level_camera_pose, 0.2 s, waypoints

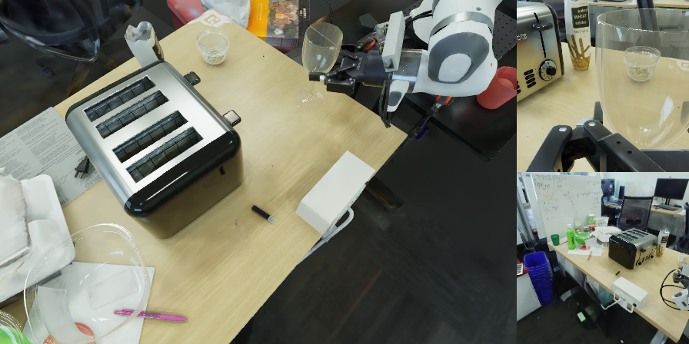R 137 508 545, -92 21 32, 33 0 95, 74. Camera 632, 1 89 46, 100 -1 0
R534627386408521532533500595074

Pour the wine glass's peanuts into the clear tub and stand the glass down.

R534626386407520531532500595064
